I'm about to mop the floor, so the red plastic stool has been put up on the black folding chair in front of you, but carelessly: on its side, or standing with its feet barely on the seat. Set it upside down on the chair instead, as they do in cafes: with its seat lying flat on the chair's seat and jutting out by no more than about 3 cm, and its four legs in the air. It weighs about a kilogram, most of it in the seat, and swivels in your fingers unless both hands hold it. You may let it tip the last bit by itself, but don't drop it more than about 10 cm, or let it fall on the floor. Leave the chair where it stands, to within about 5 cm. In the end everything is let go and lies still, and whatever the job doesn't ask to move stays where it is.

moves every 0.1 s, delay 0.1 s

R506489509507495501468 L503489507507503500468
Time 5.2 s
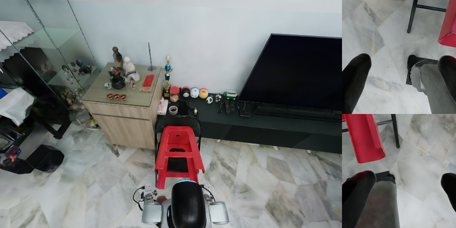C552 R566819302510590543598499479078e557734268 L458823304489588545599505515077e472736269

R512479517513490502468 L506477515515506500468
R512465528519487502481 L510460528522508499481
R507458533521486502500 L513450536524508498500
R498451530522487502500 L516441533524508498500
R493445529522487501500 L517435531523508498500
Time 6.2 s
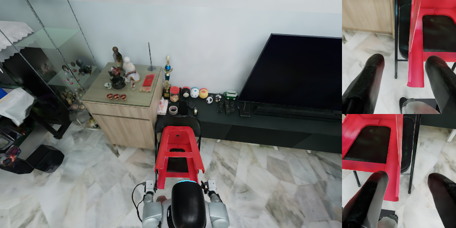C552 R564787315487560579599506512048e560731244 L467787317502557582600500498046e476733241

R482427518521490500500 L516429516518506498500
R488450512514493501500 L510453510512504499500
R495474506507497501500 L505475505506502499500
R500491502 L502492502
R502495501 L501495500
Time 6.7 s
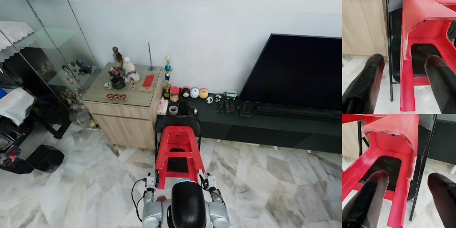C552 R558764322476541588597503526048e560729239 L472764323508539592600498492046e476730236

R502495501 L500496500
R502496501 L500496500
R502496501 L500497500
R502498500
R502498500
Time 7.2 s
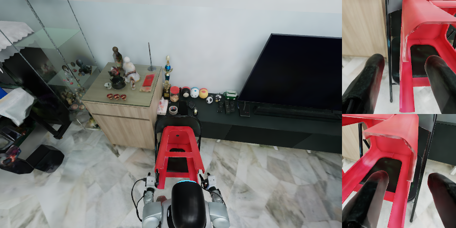C552 R558763322475540588597503526048e560729239 L472763323509539592600498491046e476730236

hold
hold
hold
hold
R500501506502501500500 L501501506502500500500
R500501511505502500500 L502501512504500500500
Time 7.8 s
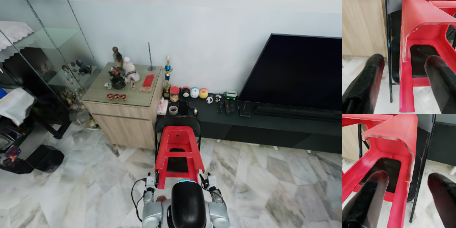C552 R558762322476539589597503525048e560729239 L472763323509539592600498491046e476730236

R500503514505503501500 L502502515506500500500
R500503513505504501500 L502503514506500500500
R500503508503503500500 L501503509504499500500
R500503507504502500500 L501502508504499500500
R500502509505502500500 L501502509504499500500
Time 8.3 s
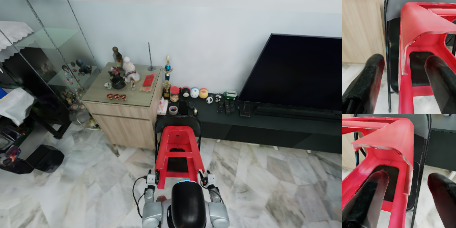C552 R558763327479533592598503521048e559731243 L473764329510532594600498490046e476732240

R499502510505502500500 L501502511505500500500
R499502509505502500500 L501502510505500500500
R499502508504501500500 L501502509505500500500
R498502508504501501500 L500501508505499500500
R498502507504501500500 L500501508504499500500
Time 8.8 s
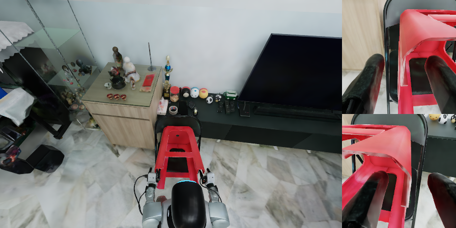C552 R558763330481526595598503519048e558732247 L474764333511526596599498490046e476734244

R498502506504501500500 L500501507504499500500
R498502505504501500500 L500501507504499500500
R498501505504501500500 L500501506504499500500
R497501506503501500500 L500501506504499500500
R497501506503501500500 L500501505504500500500
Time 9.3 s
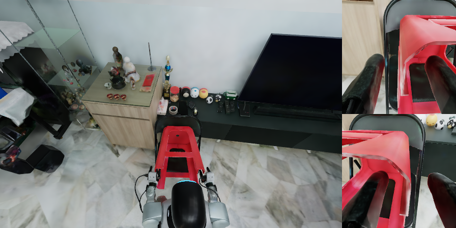C552 R558764333483521596599503517048e557733250 L474765336510520597599497490046e476735247

R497501506503500501500 L500501505503500500500
R497502505504500501500 L500500506503499500500
R497501505504500501500 L500500506504499500500
R497501505503501500500 L500500506504499500500
R497501505503501501500 L500501505504500500500
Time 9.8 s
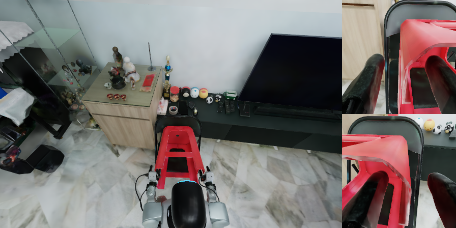C552 R558764335485515598599502515048e557734253 L474765338510515598600498490046e476736250

R496501505503500501500 L500501506504500500500
R496501505503500500500 L501501506503500500500
R497501503 L500500503
R497500502
R496500501
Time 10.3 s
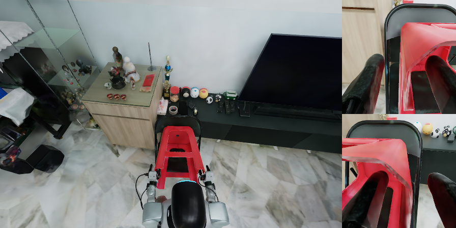C552 R558765337486512598599502514048e556734256 L474766339510511599600498490046e476736253

R496500502 L501499502
R496500502 L500499502
R496500501
R497500501
R498500501
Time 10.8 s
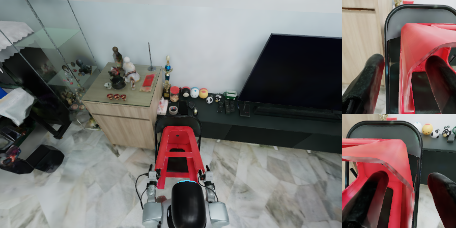C552 R558765337486512598599502514048e556734256 L474765340510511599600498491046e476736253

hold
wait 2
R499500500500500500460 L500500500500500500460
R499500500500500500460 L501500500500500500460
R500499500500500500467 L501500500500500500468
R500500500500500500486 L500500500500500500488
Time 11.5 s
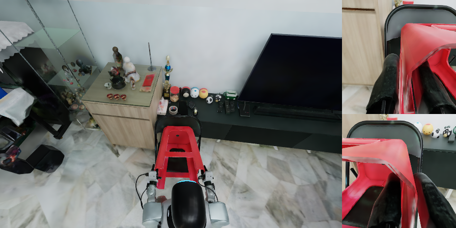C552 R558765337486512598599502514014e556734256 L474765340510511599600498491012e476737253

R500500500500499500491 L500500500500500500494
R500500500500499500491 L500500500500500500494
R500500500500499500491 L499500500500500500494
hold
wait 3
R500487506 L500487506
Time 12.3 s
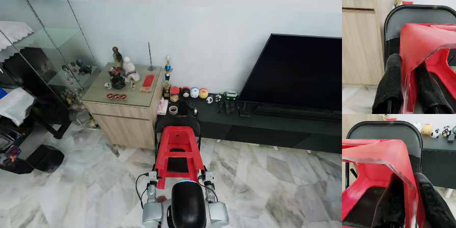C552 R558765337487511598599503513010e556734256 L475765340510511599600498490006e477737253

R500473512499500500491 L500474511
R501457520499502501491 L501457519499500500494
R502445527499503501490 L501444526499500499494
R503437532499504500490 L502436532498500499494
R503433534498505500491 L502431534498500499494
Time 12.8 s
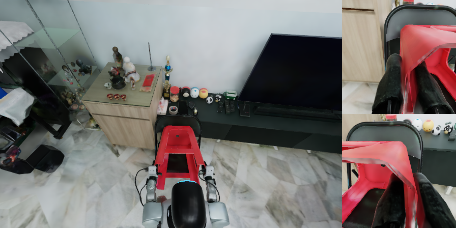C552 R557754343487519597599504513010e557734256 L474755345510519598600497491006e476736255

R504437533492506501492 L503435534493501499494
R504443530487506501493 L503443531487501499494
R505450526484505501494 L503449528485501500494
R504458523482503502495 L503455526483500500494
R504466521481502502495 L503461525483500500494
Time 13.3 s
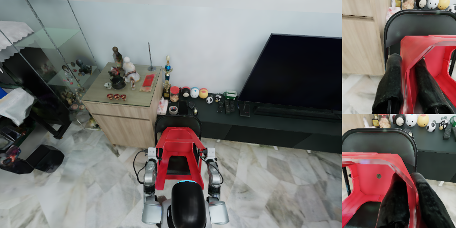C552 R558732357493539592600505506006e560731277 L475734360510539591600495491006e471732279

R505471521481502502495 L504466525483501500494
R503483516485502502495 L504478519487501500494
R502490511490502502495 L504484515492501499494
R501492509494501501495 L503487511495500498494
R499490508495500501495 L502486511496500498494
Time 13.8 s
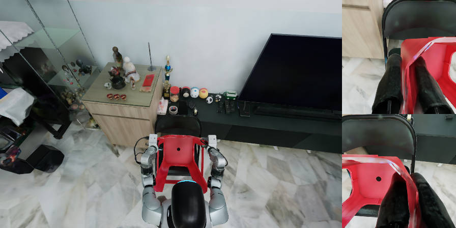C552 R560724364493559580600507503006e563718297 L476726367511560580599495491006e469717299

R499490508496501501495 L501485510497500499494
R500491507497501501495 L501485509498500500494
R500490507498501500495 L500485508499500500494
R501490507499500500495 L501486508500500500494
R500491507499500500495 L501488508500500500494
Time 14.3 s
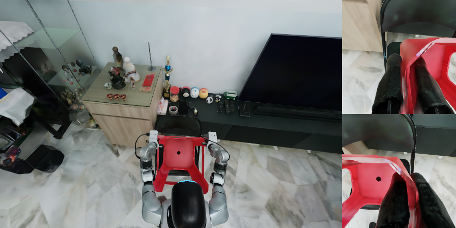C552 R560724366494568573600507502006e566711301 L477726369511568573599493491006e468710304

R501491507499501500495 L501488509500500500494
R501492507498501500495 L500488509499500500494
R501492507498501500495 L501489509499500500494
R501493507498501499495 L501490509499500500494e493482504
R501493507499501499495e508485504 L501490509500500500494e493482504
